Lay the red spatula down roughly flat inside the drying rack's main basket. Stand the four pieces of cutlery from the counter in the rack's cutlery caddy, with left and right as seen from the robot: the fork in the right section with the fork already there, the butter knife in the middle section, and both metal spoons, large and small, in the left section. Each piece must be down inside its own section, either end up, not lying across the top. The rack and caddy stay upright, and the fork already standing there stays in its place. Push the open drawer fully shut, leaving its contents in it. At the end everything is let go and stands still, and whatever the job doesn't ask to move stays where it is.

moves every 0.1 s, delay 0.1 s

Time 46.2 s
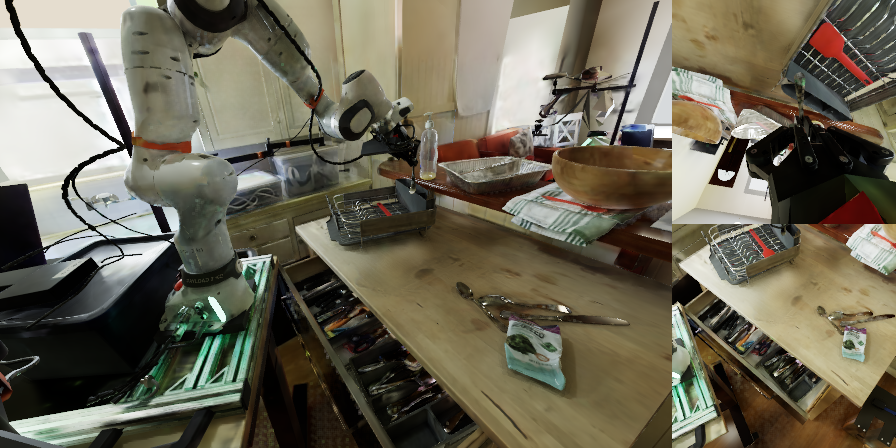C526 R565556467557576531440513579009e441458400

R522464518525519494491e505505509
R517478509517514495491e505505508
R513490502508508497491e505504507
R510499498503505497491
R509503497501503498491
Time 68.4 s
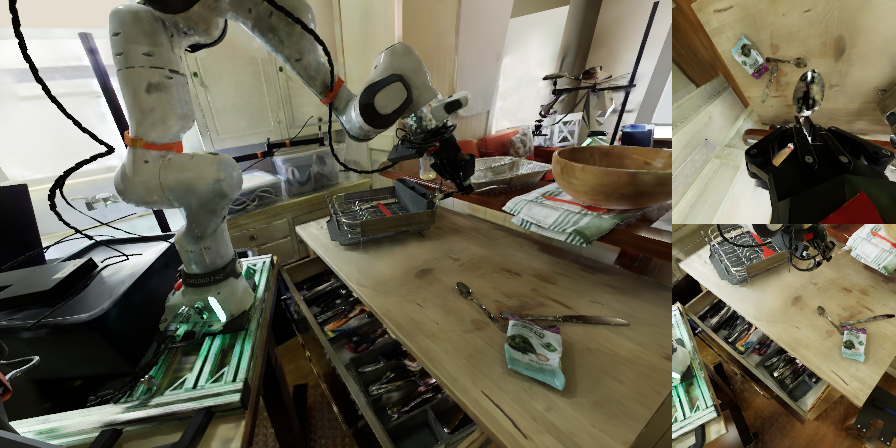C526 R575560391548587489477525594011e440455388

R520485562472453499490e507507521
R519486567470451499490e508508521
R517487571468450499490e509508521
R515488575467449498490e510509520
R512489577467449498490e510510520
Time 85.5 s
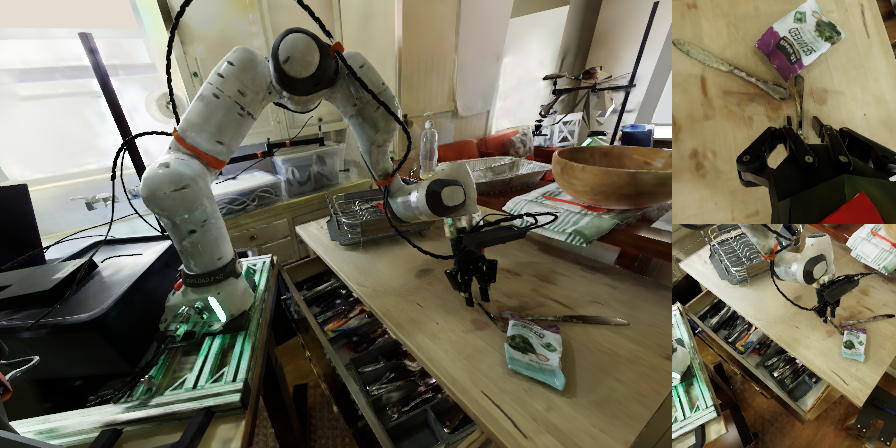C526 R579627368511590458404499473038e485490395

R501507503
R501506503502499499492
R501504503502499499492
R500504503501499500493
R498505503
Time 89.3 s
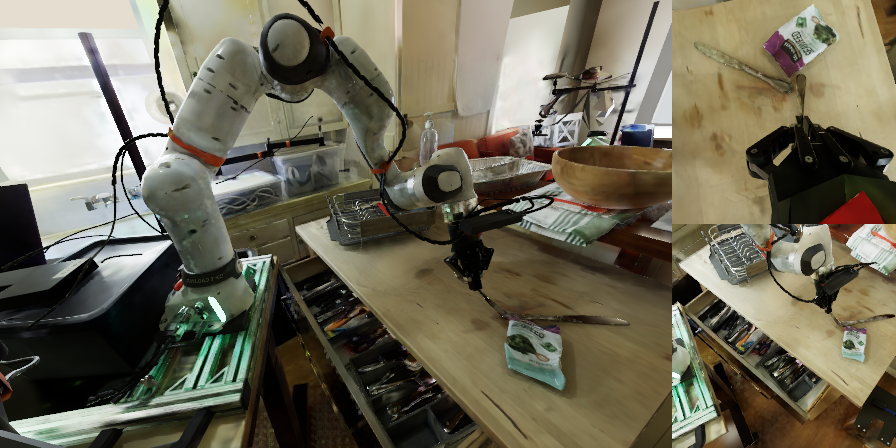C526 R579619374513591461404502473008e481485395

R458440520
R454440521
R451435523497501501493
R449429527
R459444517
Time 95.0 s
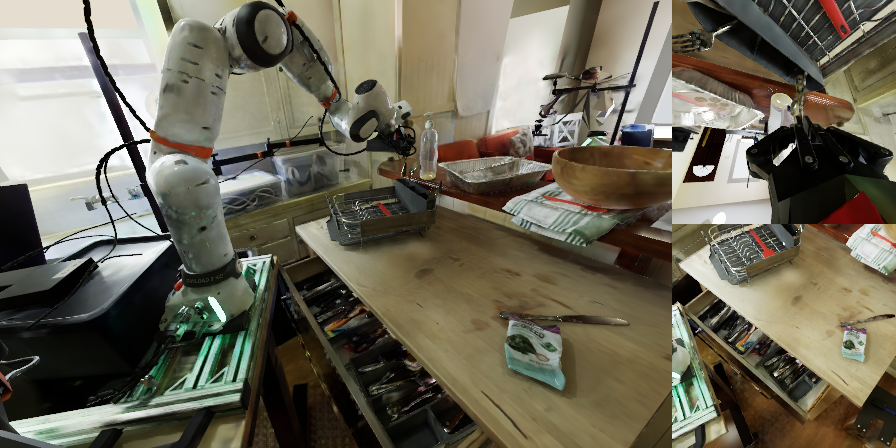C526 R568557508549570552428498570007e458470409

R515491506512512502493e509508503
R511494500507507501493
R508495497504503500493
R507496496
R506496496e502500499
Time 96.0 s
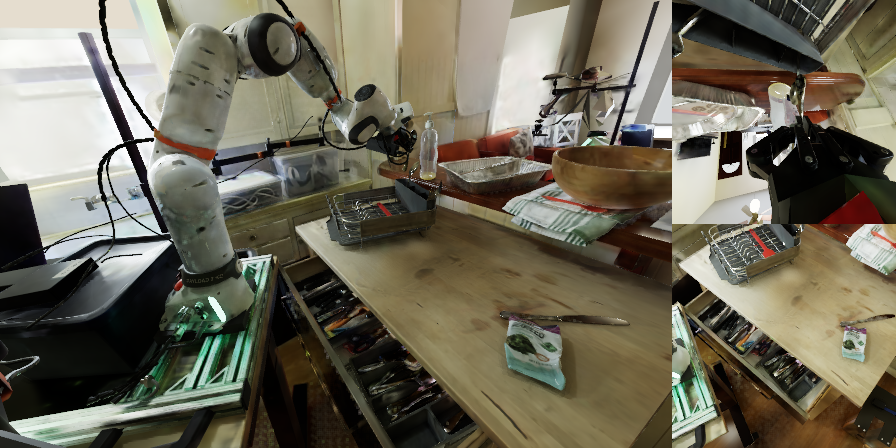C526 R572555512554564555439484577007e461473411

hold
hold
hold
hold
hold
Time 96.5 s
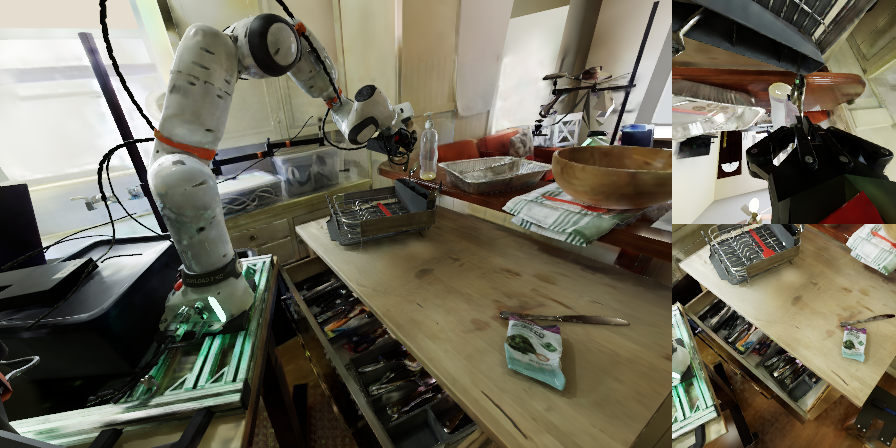C526 R572555511554564555438485577007e462473411

R506504500
R512507501
R515519502
R517529503
R511540503
R506546502
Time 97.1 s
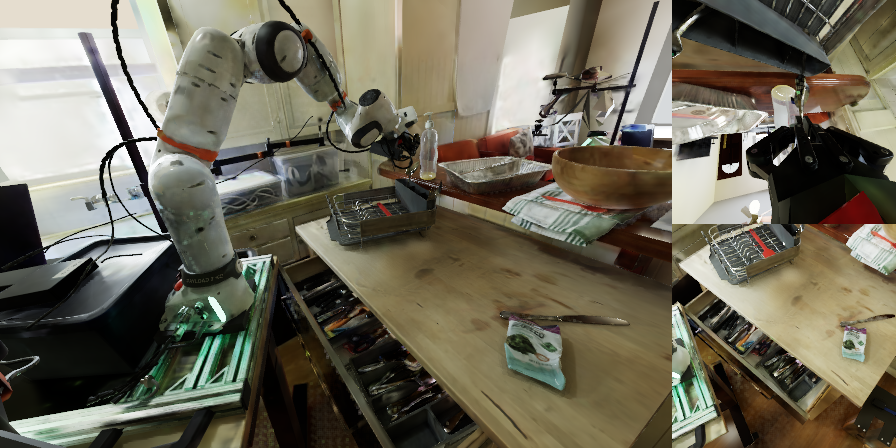C526 R575559511554564555438485577007e464476411

R502548502
R499548503
R498543503
R497539503
R496531503
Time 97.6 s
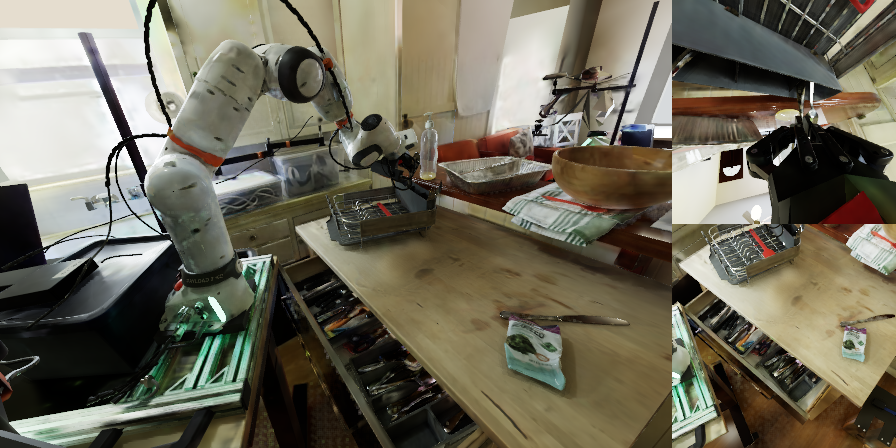C526 R575578511554564555439484578007e474486412

R496526503
R497515503
R498507503
R499501503500499499531
R499498503499499499531
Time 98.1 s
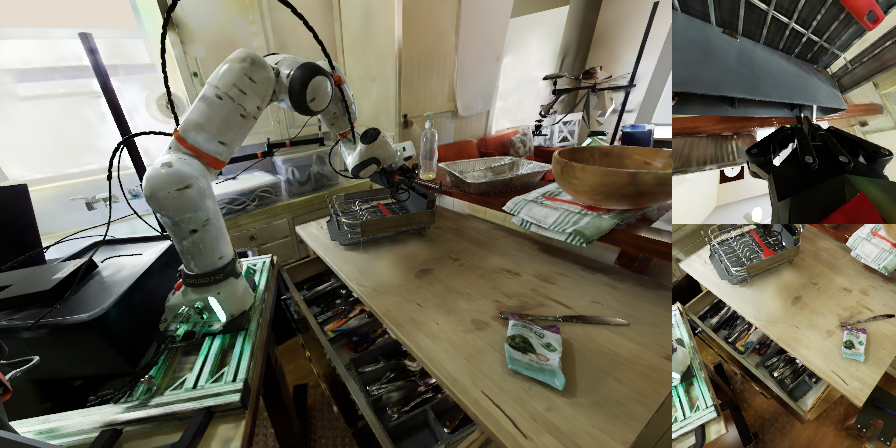C526 R574587511554564555440484578008e478491412

R499498503499498499530
R498499503499498499521
R492494496499499499512
R487489489
R484478479
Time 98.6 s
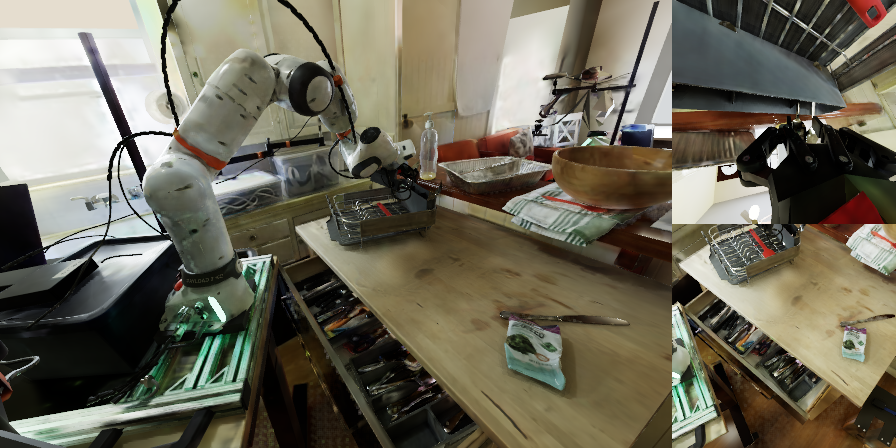C526 R574585511555563555438486577038e477490411

R481469469
R484458458
R487451450
R488448445498500503500
R487450444498499504500
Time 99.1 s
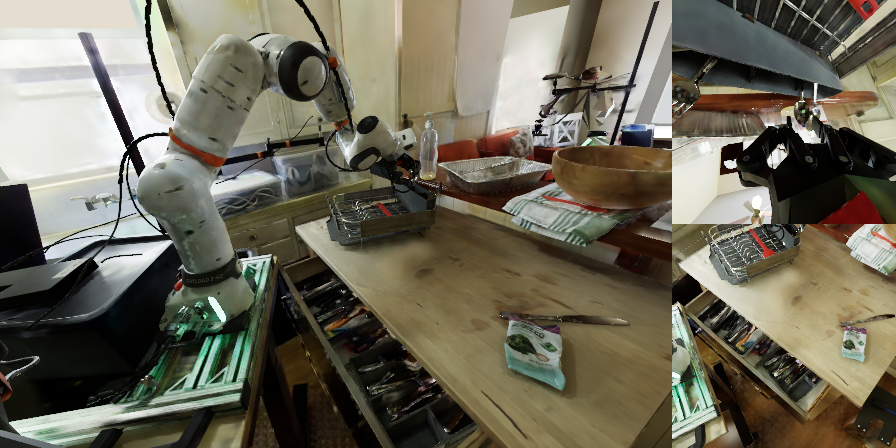C526 R574572503557560556439486578038e475482403

R486451445498499505500
R485453446497499505500
R485455446497500505500
R485455447497500504500
R484472461497500504500
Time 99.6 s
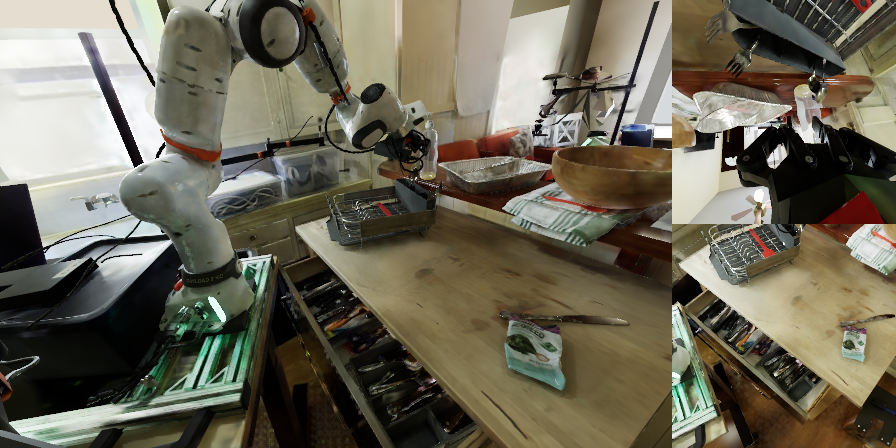C526 R576551486556560557438485577038e467468388

R484489474497500504500
R484503486497500504500
R485508494498500504500
R487508495498500504500
R490505494498501503500
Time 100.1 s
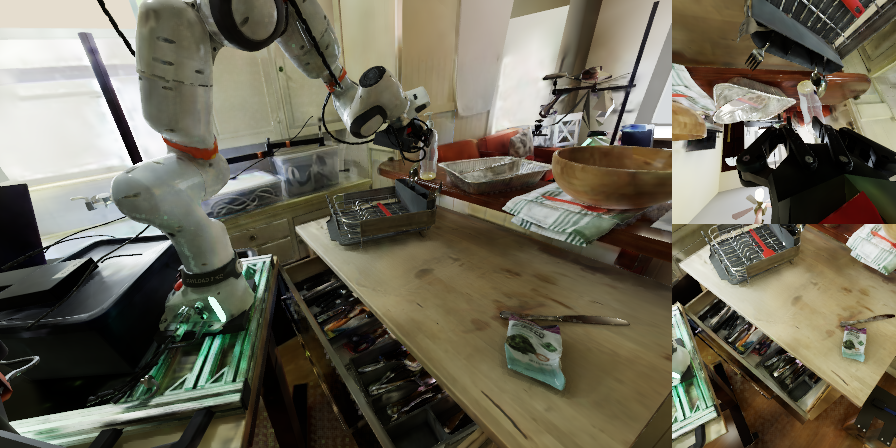C526 R575545479556561556438486577038e462463382

R492503494499501503500
R495500495
R497499496
R499499498
hold
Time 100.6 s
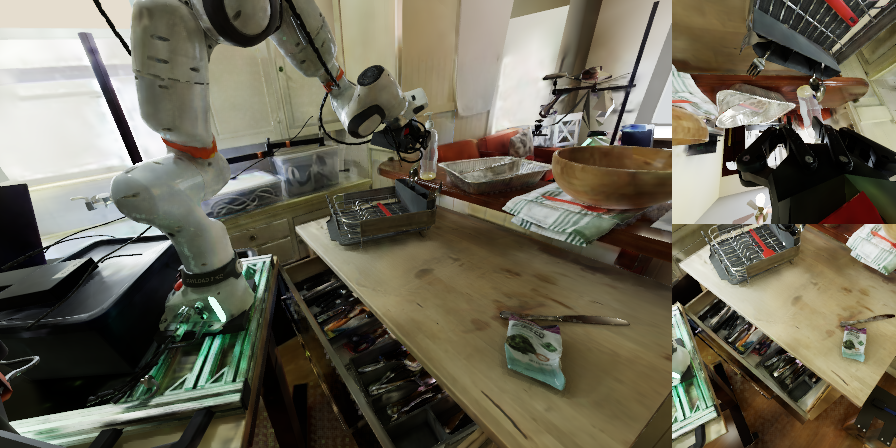C526 R572546478554564555439485578038e460462381

hold
R501500502
R501500502
R502500501
R502500501
R502500501
R502500501
R501500502
R501500502
R501500502
R502500501
R502500501
R502500501
R502500501
R502500501
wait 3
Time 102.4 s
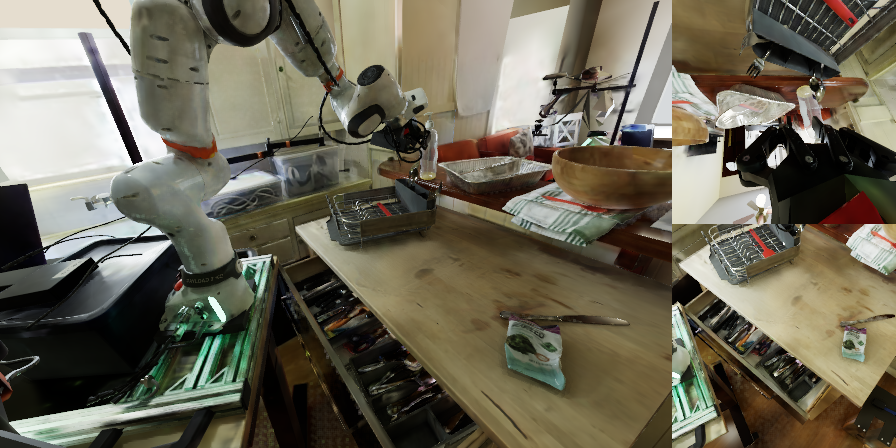C526 R572546478554564555439485577038e460462381

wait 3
R503501497e501501500
R513506489500502503500e507504496
R528514476501504508500e515509491
R545526456501507515500e525516485
R560539434500511520500e534523478
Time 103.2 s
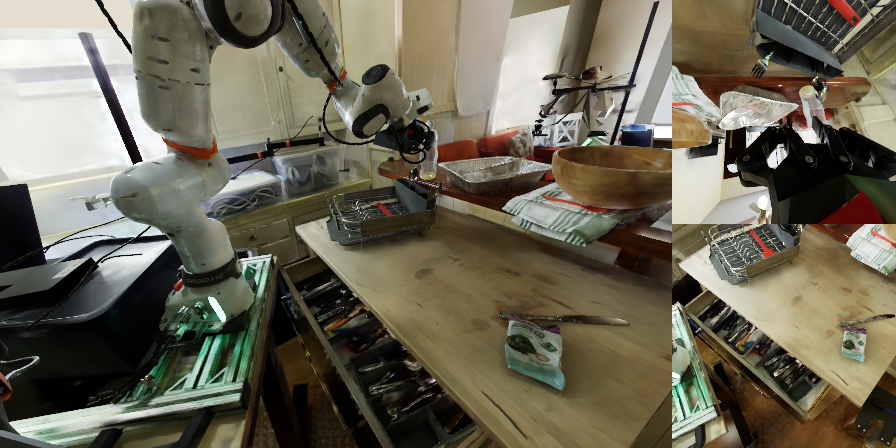C526 R576548474552565554441482578038e462463380

R568552411498515524500e540530472
R568566389496519526500e544537468
R548551419497514520500e533529477
R541558407495517521500e532533476
R532566390491520524500e531535475
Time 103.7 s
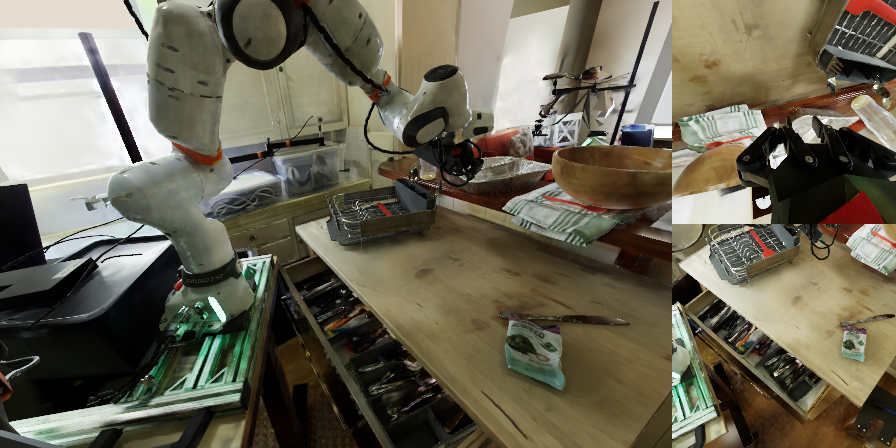C526 R598567438541581541462474589038e474473369

R522549414492516518500e522527482
R519556391489520519500e522531478
R509562376487523521500e522534477
R504547406489519517500e516526484
R499547398488520517500e516528483
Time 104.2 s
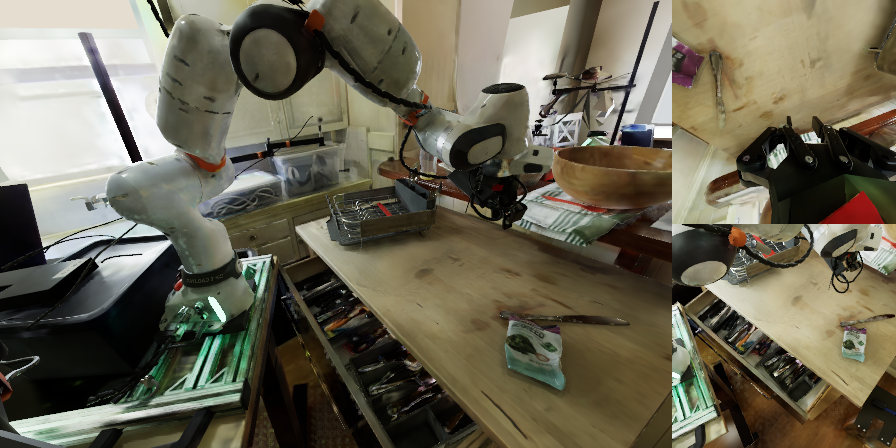C526 R605588401527593523487480597038e481482361

R492543401487520516500e514527484
R488538404486520515500e512525486
R490527427489515511500e509520490
R495514460493510507500e506513496
R499504487496506504500
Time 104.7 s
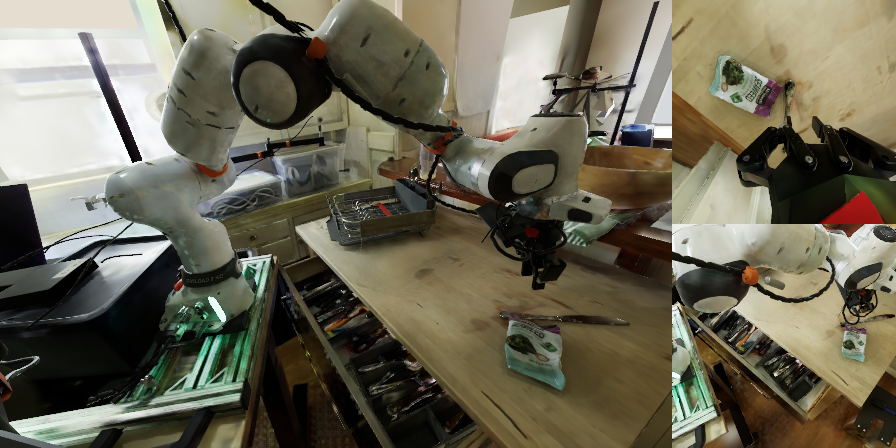C526 R602606361512599502512496599038e486492353

R501498501498503502500
R500496504
R500496504
R499497503
R499497503
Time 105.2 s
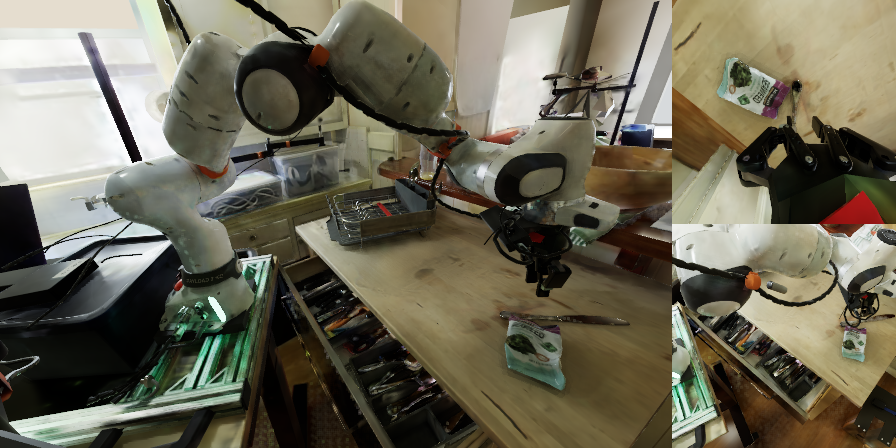C526 R602607357509600500516499599038e487494352

R499498501
hold
R499499498
R499500497
R499500498
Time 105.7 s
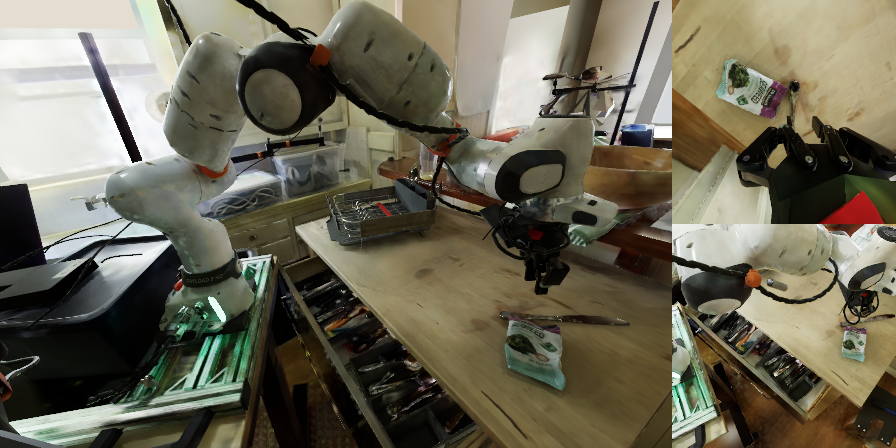C526 R602607358508600499517499599038e487494353

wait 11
R501502500
R503504500
R505506500
R507508500
R509510500
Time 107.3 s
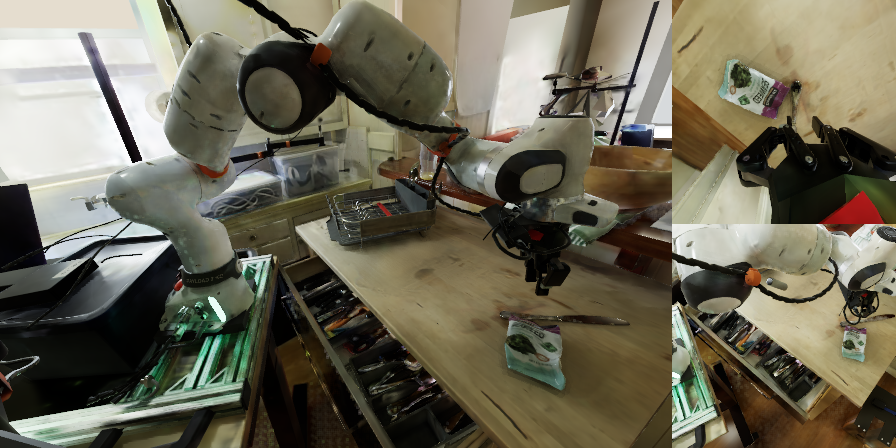C526 R602607357508600498517501599038e487494353

R511512500
R513514499
R512513500
R512513499
R512513499
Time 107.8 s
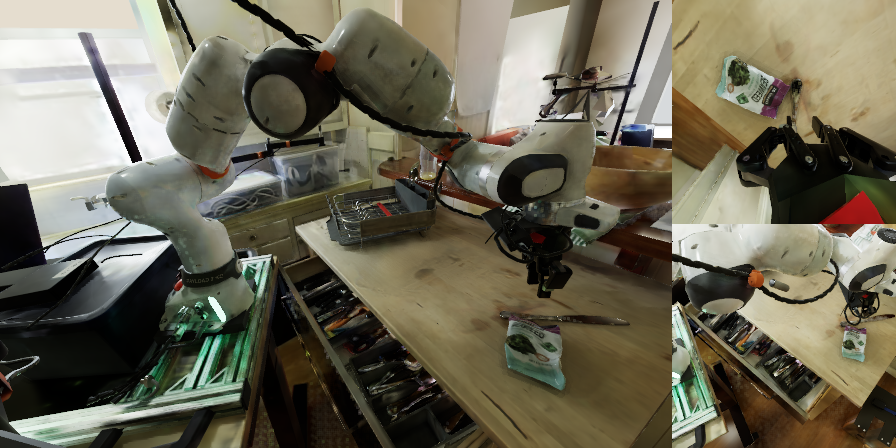C526 R603609357508600498517501599038e488496354

R513513499
R513513499
R513514499
R513514499
R513515498
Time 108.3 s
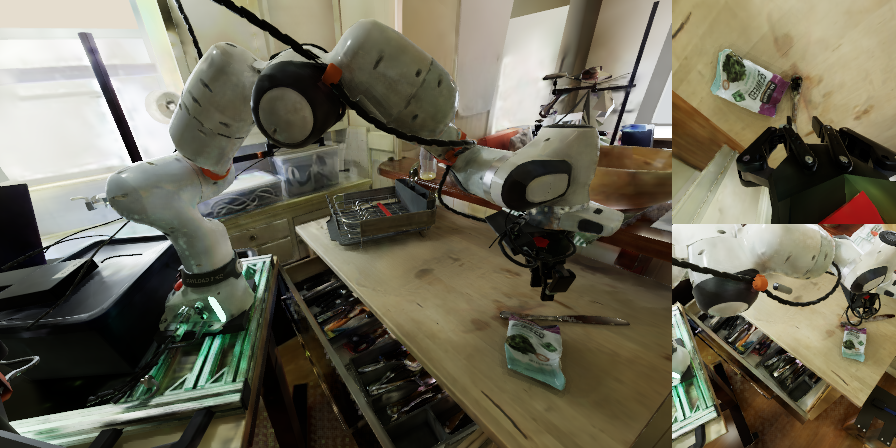C526 R606611357509600498518500598038e490499354

R512513498
R512513498
R512513498
R512514497
R512514497
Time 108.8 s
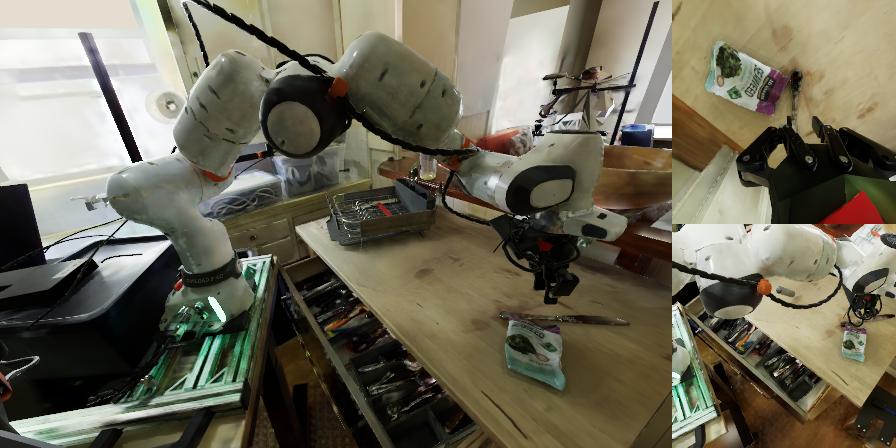C526 R608614357509600498518500598038e492503354

R513515497
R513515497
R513515497
R511514497
R511514497
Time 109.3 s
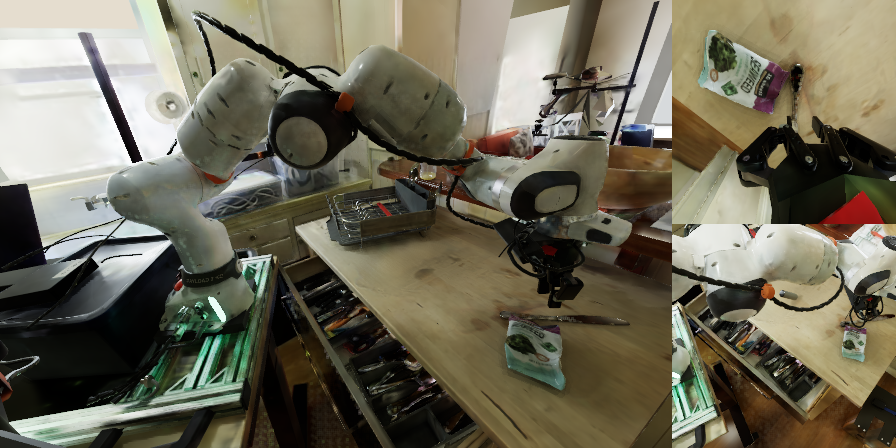C526 R610616357509600498519500598038e493507355

R510514497
R511514497
R511515497
R511515496
R511516496
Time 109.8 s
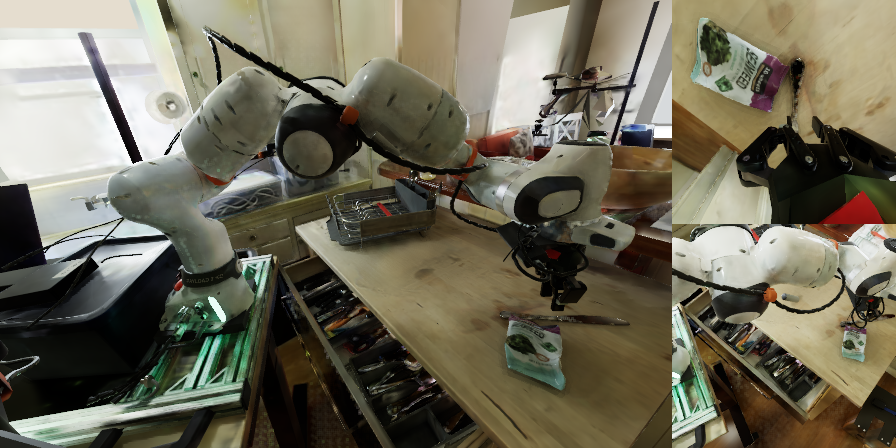C526 R613618357509600498518500598038e495511356

R510514496
R509515496
R507516497
R506516497
R505517497
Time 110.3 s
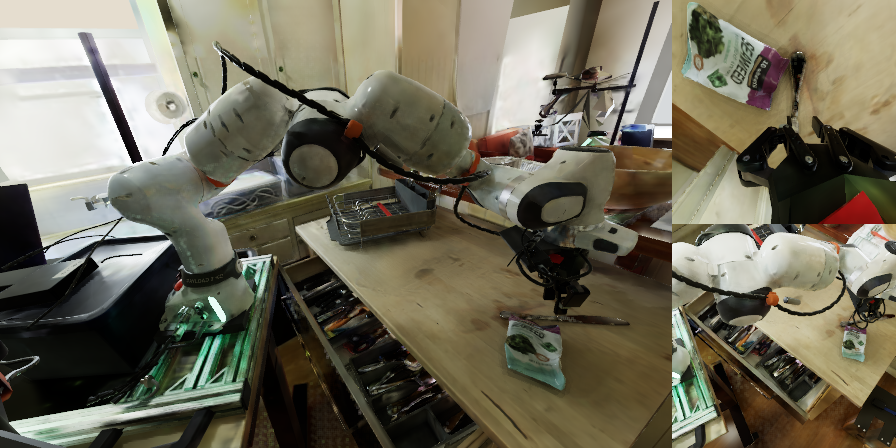C526 R614621356509600498518500598038e496515357

R504517496
R504516496
R504516496
R504516496
R504515497
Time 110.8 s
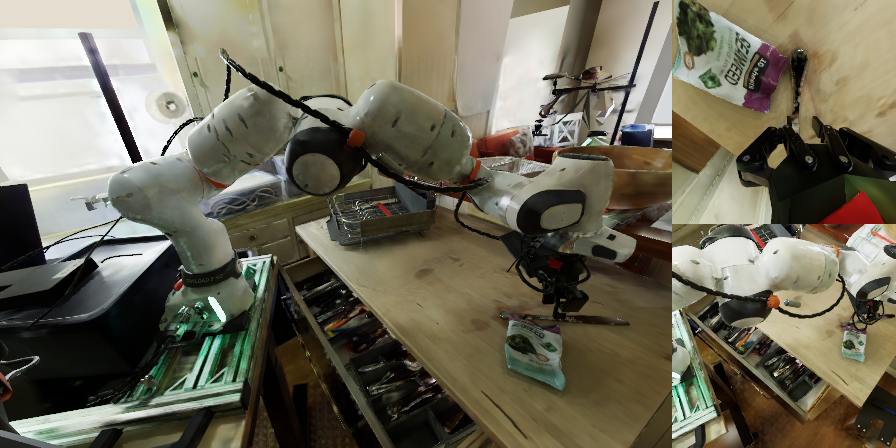C526 R615624357508600498518500598038e497518357

R504516497
R504517497
R504516496
R504517496
R505517496
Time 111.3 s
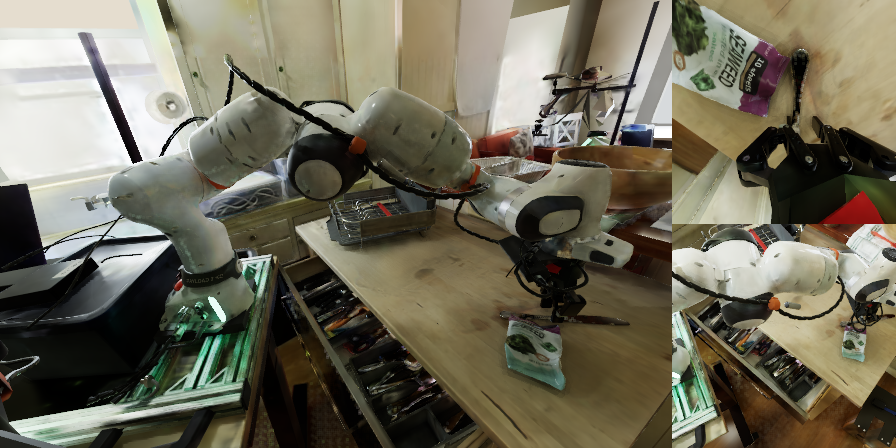C526 R614627357508600498518501598038e497520357

R505516496
R505516496
R500500500500500500500
R500500500
hold
